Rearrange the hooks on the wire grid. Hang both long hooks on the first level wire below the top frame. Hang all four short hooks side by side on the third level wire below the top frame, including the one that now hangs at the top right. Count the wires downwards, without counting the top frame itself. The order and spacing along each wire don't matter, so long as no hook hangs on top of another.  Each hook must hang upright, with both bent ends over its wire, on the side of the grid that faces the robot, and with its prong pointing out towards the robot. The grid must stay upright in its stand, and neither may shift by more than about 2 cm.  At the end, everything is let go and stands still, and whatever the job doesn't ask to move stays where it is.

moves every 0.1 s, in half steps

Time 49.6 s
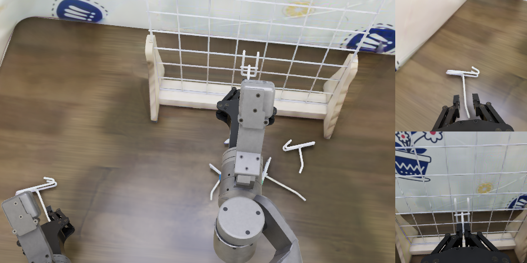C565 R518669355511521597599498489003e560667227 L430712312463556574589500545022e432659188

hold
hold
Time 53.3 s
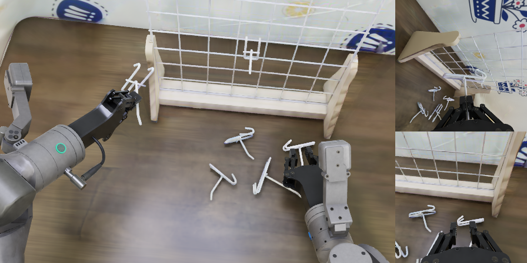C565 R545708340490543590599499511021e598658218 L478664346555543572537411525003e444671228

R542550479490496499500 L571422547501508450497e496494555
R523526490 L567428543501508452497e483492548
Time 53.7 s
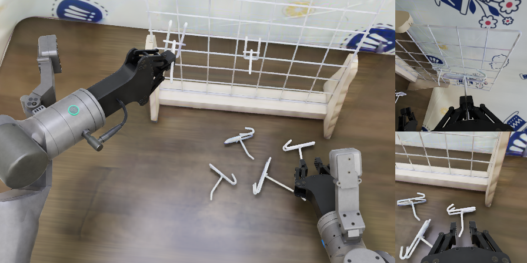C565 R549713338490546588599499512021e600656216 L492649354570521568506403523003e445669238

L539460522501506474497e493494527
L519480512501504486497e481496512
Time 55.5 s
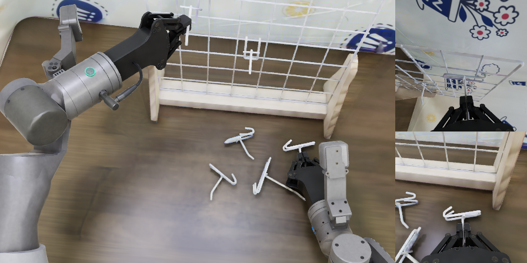C565 R548724346489545588599500513002e593660224 L496648367572514567499402521003e441666249

L502520498e481502490
R500482500 L502512498502500500519e479500494
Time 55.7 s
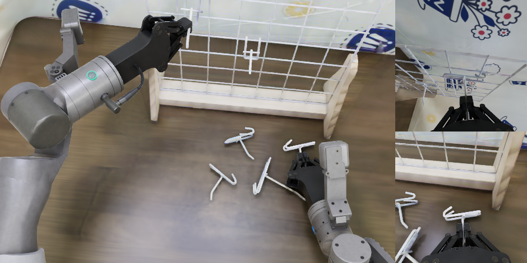C565 R548724346489546588599500512002e593660224 L496649367573513568499402520005e440666248

R500464500 L500510498500500502519
R498436504499500506498 L495506492498500500514
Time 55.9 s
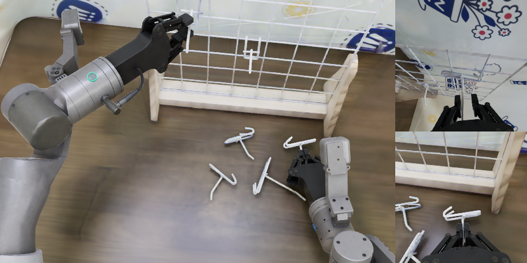C565 R548719346489546588599501513002e595659223 L496650367573513567499402520019e439666248

R496422504497502512498 L489502489
R491424509497504528498 L478500482
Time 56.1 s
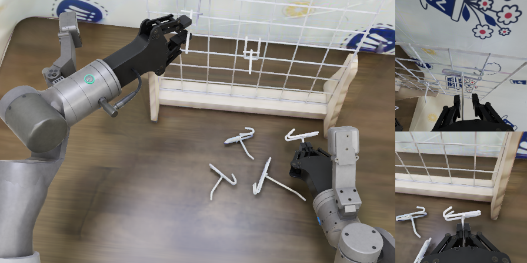C565 R547711347486547587599508512002e597658222 L495650366573513567499402521020e438666247

R483440510493504545498 L473498477
R485450514491504547498e488508485 L466506463505502506500
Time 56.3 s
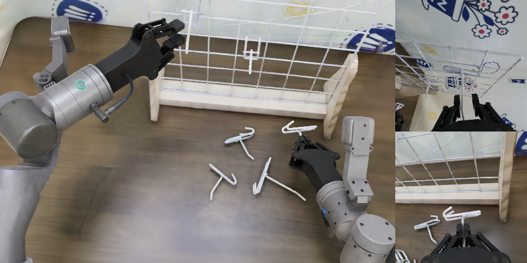C565 R545706348479547586596525510002e597658221 L492650363573513567499402520020e436667244

R486450516493506547498e480512486 L463512452507504511500
R483452514491508549498 L481542452513506527500
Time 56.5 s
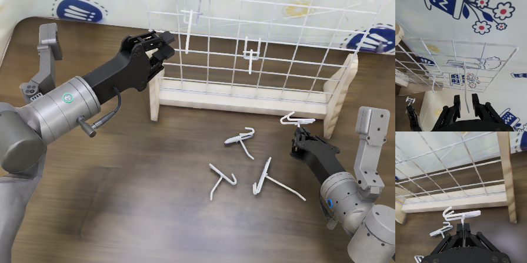C565 R543701349472545585590543507002e595659220 L489652358573515567506401516020e433667240

R483454512491506547498 L505564455523512542500
R483452514493506547498 L521574454523516544500
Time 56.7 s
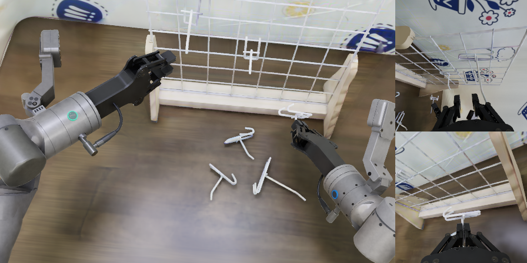C565 R541696351466543584581558503002e593660220 L490658354573521565523403506020e430667236

R483452514491506549498 L521574455523514544500
R483452514491506549498 L523574455523514544500
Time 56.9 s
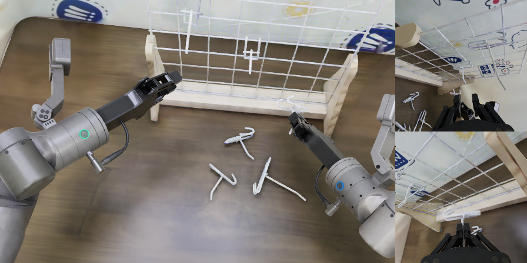C565 R539691352460539583569573499002e591661220 L491666350571528564539408496020e427667233

R483452514491506547498 L525572453523516544500
R483454514491506547498 L525572453521516544500
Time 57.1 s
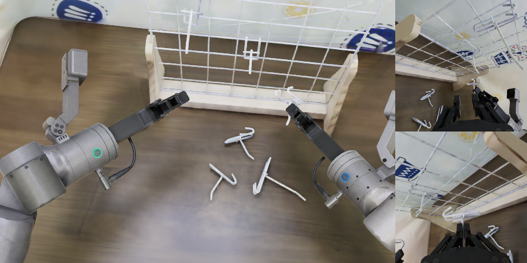C565 R537686353455534583555584495002e588663220 L493673346569534563554417486020e424666231

R483454514491506547498 L525574453521516544500
R483456514491506549498 L525572455523516544500
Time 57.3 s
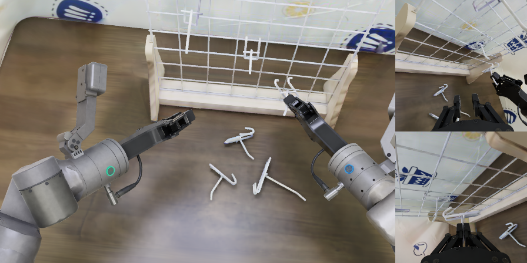C565 R535681355451528583538592491002e585664220 L495680343566540563566429476020e420665229

R485456514491506549498e452516503 L525574453523516544500e476490480
R485460512491506545498e450514503 L527572453523516542500e480492482
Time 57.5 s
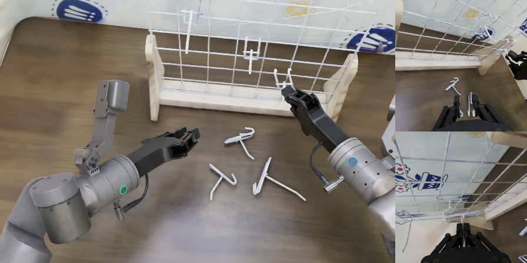C565 R533676356448522583521597488002e580665221 L497688339562545564575443467020e418664227

R487462511491506543498 L527572451521516542500
R489472509493504533498 L525574451521516544500
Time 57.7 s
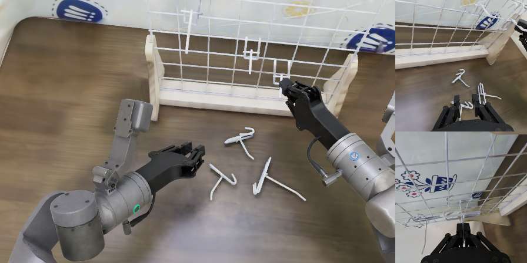C565 R531673357447516583506599485002e576666221 L499695335558549565582460458020e416663226

R493480509495502525498 L527574453523516544500
R496490504497500512498 L525570455520516540500
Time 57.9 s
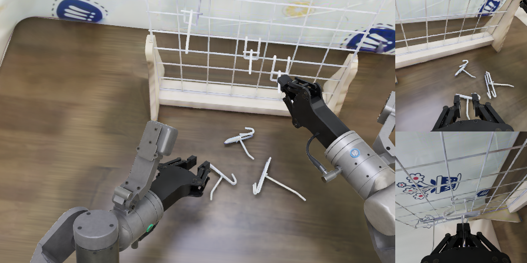C565 R530671357446514583499599483002e575667221 L501702331553552567584478451020e414662226

R500496504 L524566457518514538500
L519550468515510531500
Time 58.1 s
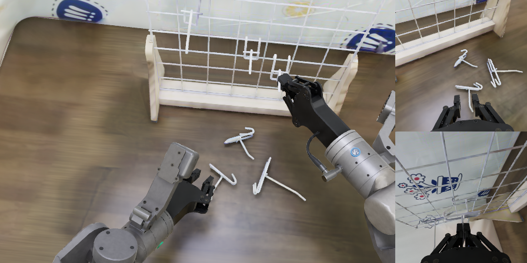C565 R530671357446514583498598483002e574667222 L503708327548555568584493446020e414662226

L517538474510510521500
L511518487505506510500
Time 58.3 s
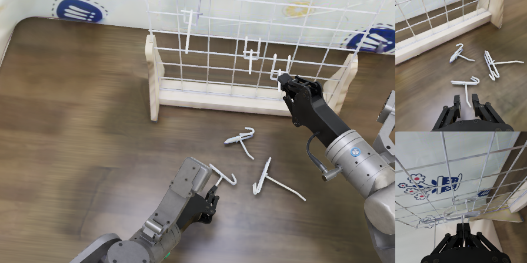C565 R530671358446514583498598483002e575667222 L504711325547556569583499444020e415662227

L504506496
hold
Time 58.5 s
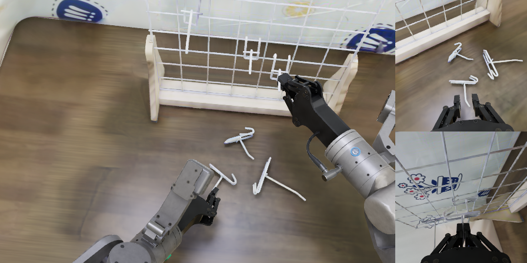C565 R530671358446514583498599483002e574667222 L505712325547556569583500444020e415662227

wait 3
R502500518498500500498 L512516515
R504500538498502498498 L521534528
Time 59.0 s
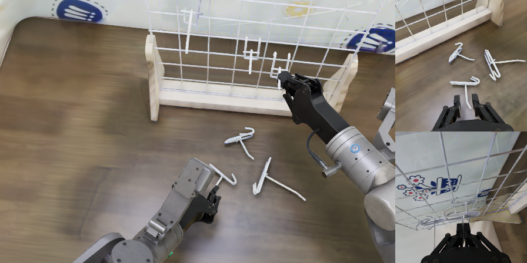C565 R531671360446514583499598482002e574666224 L506714327547556569583500444020e416663228

R504496542 L523540528
R504498538 L519542524
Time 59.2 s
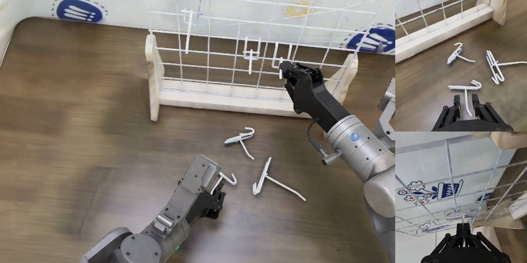C565 R532671364447515583499598482002e574666228 L508718330547555569583500444020e419664231

R501500528 L514536515
R500498520 L509528507
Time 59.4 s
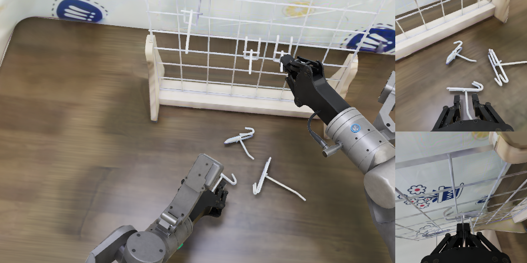C565 R532671367447515584499598482002e574665230 L509722331547556569583500444020e421665232

R497504510e514494515 L504520502
R497508506e515494508 L502516500
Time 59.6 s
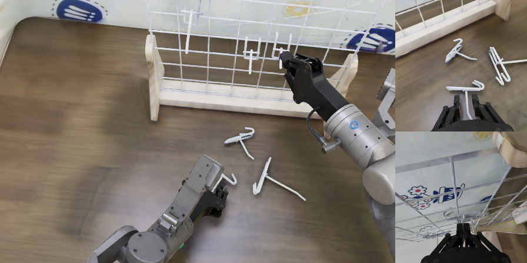C565 R532671368447514583499598482002e575665232 L509724331547556569583500444020e422665232

R500518502502498498498 L502510500500500500479
R500522500 L504504500500500500479
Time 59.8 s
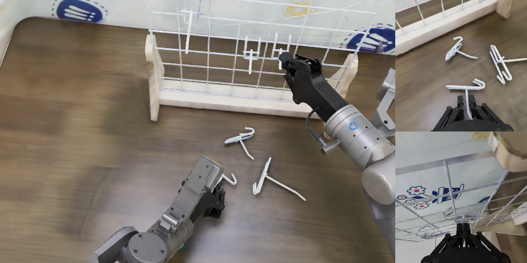C565 R532672368447513583499599483002e576664232 L509724331547556569583500444006e422665232

R500522498502500498498 L504500500500500500490
R498516498
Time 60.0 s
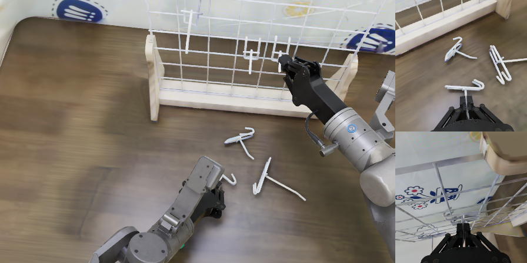C565 R532674368447513584500599485002e576664232 L509724331547556569583500444003e422665232

R498512496502500500520 L502480498
R500510496500500500520 L502460498
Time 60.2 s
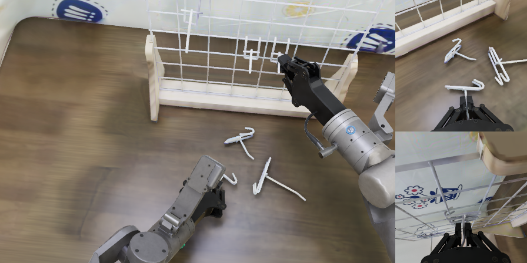C565 R532674368447512584499599485013e576664232 L510722331547556569583500443003e422665232

R503506492498500500515 L501434506495498492498
R509504487 L497420510493496487498
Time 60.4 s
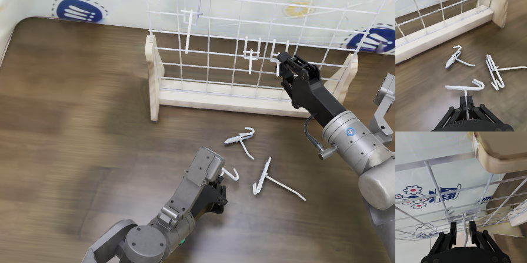C565 R532675368447512584499599485021e576665231 L510715332548556567583496444003e421665232

R514500478 L496424523485494471498
R517500472 L497442528475492458498
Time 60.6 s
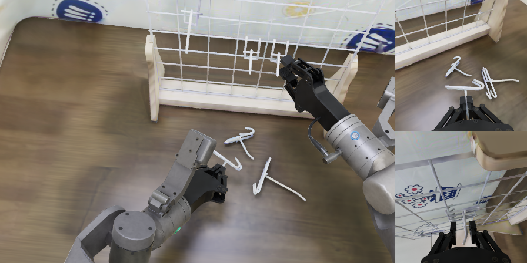C565 R533674365447512584499599485021e577665229 L510708333554555564582481447003e421665232

R526502457502498496500 L492450537473488457498
R531504446503494494500 L494450537473488457498
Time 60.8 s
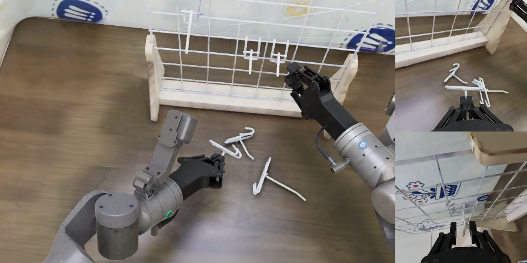C565 R536674361446512583501599486021e580665225 L510703336560552561580462453003e422665233

R525518449512486481500 L494452539475488456498
R515532456521478470500 L492452539475488456498
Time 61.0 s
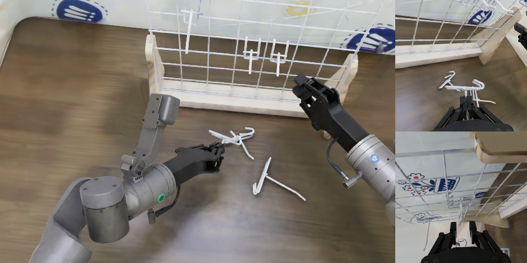C565 R538675356442511580510599494021e585664222 L510698340566547558574445460003e424666234

R510542463522476465500 L494452537473490457498
R507544469520476464500 L492452539473490457498
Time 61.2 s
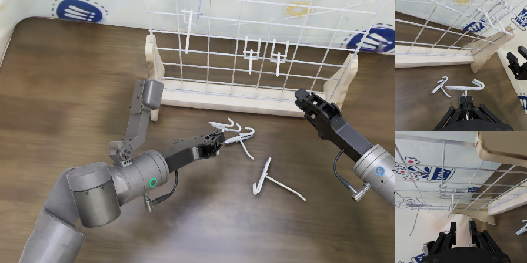C565 R539679352436512576523597504021e590662222 L510693343572542556565430469003e427667235

R505540471520474464500 L492452539473488455498e547512511
R505538473522474465500 L494452537473488455498e551512511
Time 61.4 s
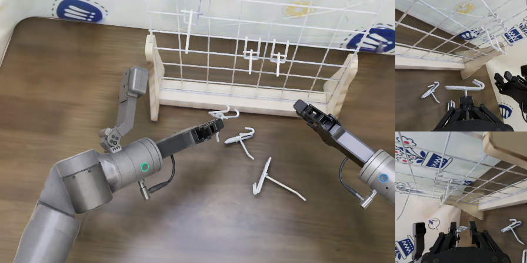C565 R539683349431515571535593515021e595659223 L509688347576535555553418479003e432668236

R507540473522476465500 L496452537473488455498
R507540473522476463500 L494454537473488457498
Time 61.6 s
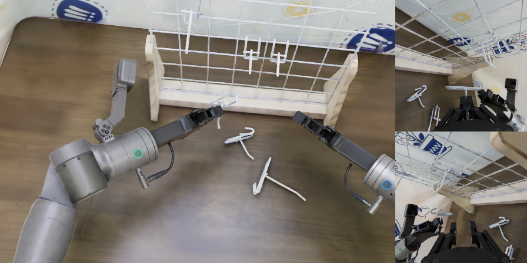C565 R540687347427518566545585526021e599656225 L509684350579528554539408490003e437669238

R505538471522476463500 L494452537473490457498
R505536473522476465500 L496452537473490455498
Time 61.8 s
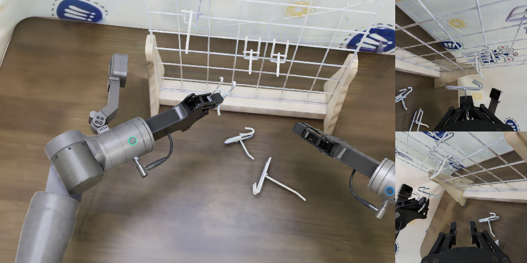C565 R540690344424522561553576538021e602654226 L509679354581520555523403501003e441669240

R507536473522474465500 L496454535473490457498e510496523
R507536473522474465500 L495460531476490460498e498494520
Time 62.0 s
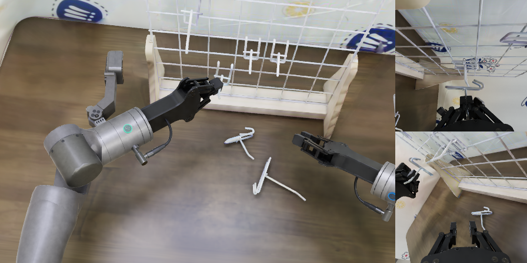C565 R540694341421527555557565550021e605652228 L509673357582511556506401511003e443668242

R507536473522476465500 L494476523481494474498
R507538471522476465500 L500480516486496479498
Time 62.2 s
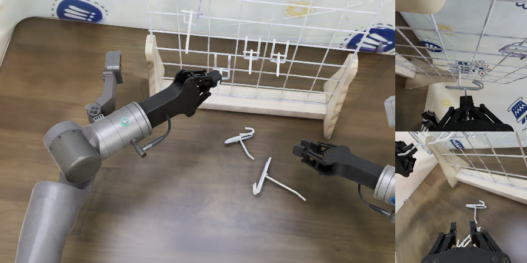C565 R541698338420533551560553560021e607650229 L509671359582508557497402518003e443668243

R507536471522476465500 L497486512495496488498
R507536473524474465500 L498496504e480498504
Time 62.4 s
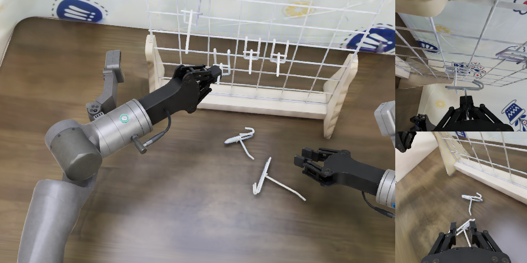C565 R542702335421539547560539570021e609648230 L508670360581506558493402519003e443668243

R505534471524474465500 Le472496503
R505534473522476465500 L502504498
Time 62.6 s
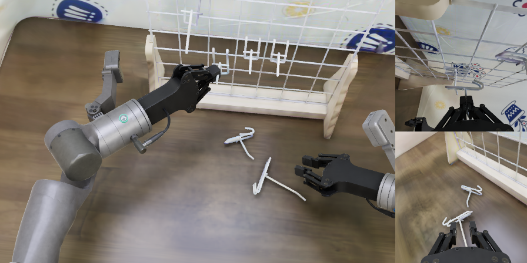C565 R543706332422546543557524578021e610646230 L508670360581506558494402519003e441668244

R503530474521476468500
R503528476521478472500
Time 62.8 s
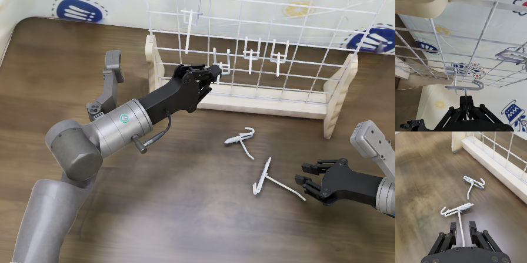C565 R543709329424551540552511584021e612645231 L509670360581506558494402519003e441668244

R502522480518482478500e506496495
R500518482512486483500 Le482496504
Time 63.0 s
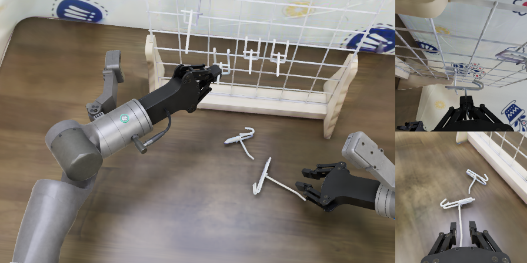C565 R543711328426555539548502588021e612644230 L508670360581506558493402519003e441668244

R499508490505494491500 Le482496504
R499504494
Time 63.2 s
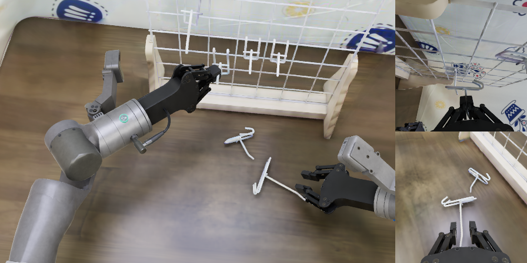C565 R543712327427556539546500589021e612644230 L508670360581506558494402519003e439667244

R500502496
R500502496
R500502496
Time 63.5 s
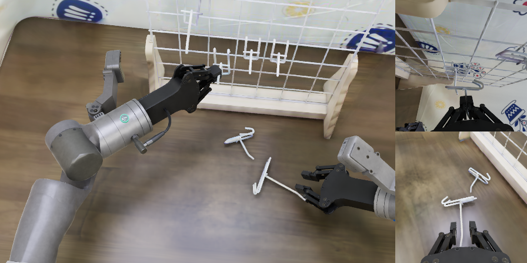C565 R543712327427556538546500589021e612644230 L509670360581506558494402519003e439667244

hold
hold
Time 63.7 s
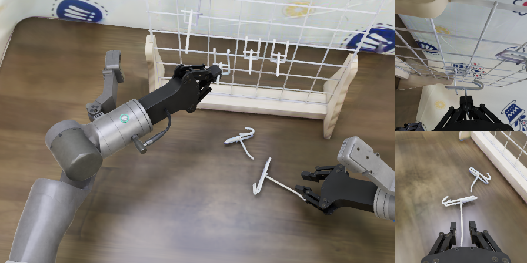C565 R543712327427556538546500589021e612644230 L508670360581506558494402519003e439667244

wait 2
R485518508 L502500518498502496498
R467534516 L504500538497502492498
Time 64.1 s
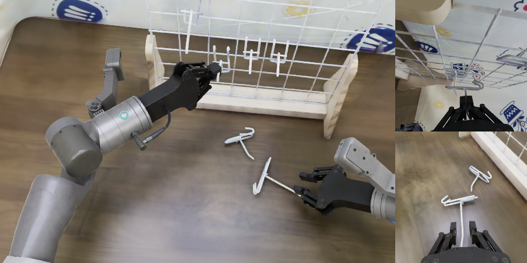C565 R542715327427557538546500589021e611645231 L508670362582505558492402520003e439667247

R462540518 L504498542
R470538517 L508500535
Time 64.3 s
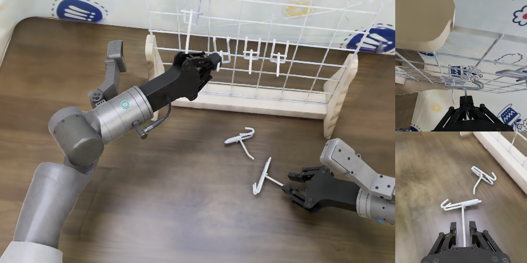C565 R538719329427557538546500589021e607648234 L509670367582504558490403520003e440665251

R483532512 L507500527
R491526507 L506498521
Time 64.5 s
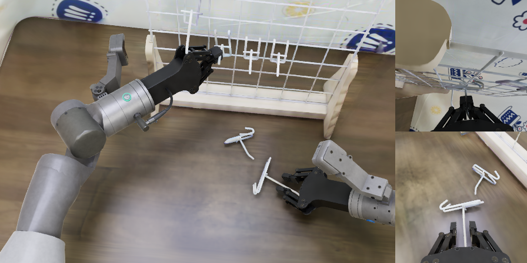C565 R536722330427557538546500589021e605649235 L509670369582504558490403520003e441664254

R497520506 L503504512e492490517
R498514504 L502508504502502500498e489494511
